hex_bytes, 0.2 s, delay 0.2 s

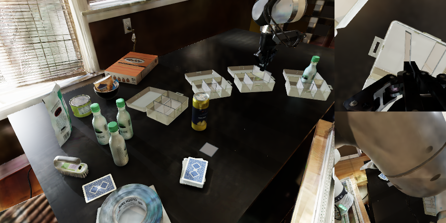R 439 447 915, 3 100 -4, -89 0 -45, 5. Camera 546, -2 60 80, 100 3 0

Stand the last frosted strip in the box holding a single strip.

7FD8078127F0815996FF3
